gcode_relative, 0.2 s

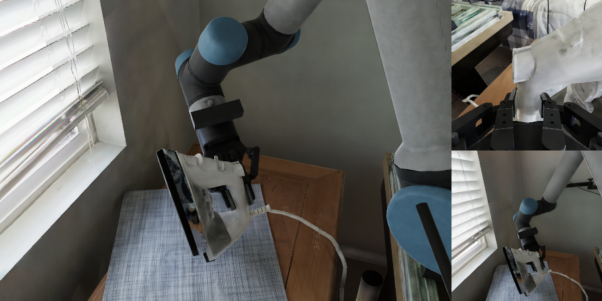R 370 -24 140, -51 63 -59, 82 55 -13, 26. Camera 245 485 621, 23 -78 -58, -96 -28 0

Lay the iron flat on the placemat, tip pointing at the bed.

G91 G1 X-2.1 Y1.0 Z5.6 A-3.6 B3.8 C5.5 S0.1
